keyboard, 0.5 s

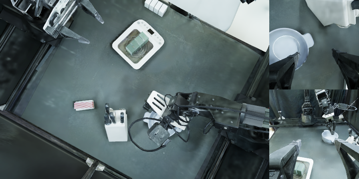R -117 508 213, 85 4 -52, -52 -2 -85, 63. L 65 656 -25, -41 90 -16, -76 -25 60, 63. Camera 778, 0 100 9, 100 0 0

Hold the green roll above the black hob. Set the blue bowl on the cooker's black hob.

R> d29 f17 k1 q4 j15 L> d8 w6 k3 e8 l4 x27
